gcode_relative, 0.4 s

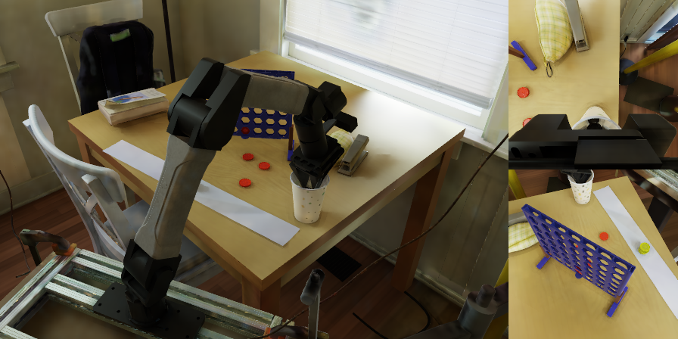R 407 -180 83, 33 -14 -93, -40 -92 0, 28. Camera -405 -364 726, 75 30 -59, 37 -93 0

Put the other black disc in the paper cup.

G91 G1 X0.0 Y0.0 Z0.0 A0.0 B0.0 C0.0 S42.8
